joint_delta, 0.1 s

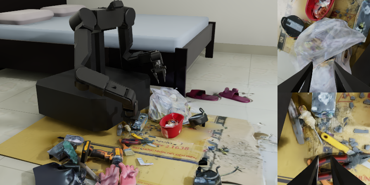R joints -31 31 55 -66 14 72 4, 332 -191 100, -20 36 -91, 95 31 -8, 22. L joints -6 -15 5 114 17 -58 -77, 306 198 254, 41 -22 -88, -82 -51 -26, 39. Camera 1288 -1537 898, -52 78 -34, 83 56 0

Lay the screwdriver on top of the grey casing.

R459486593487577502411501 L500500500500500500500501
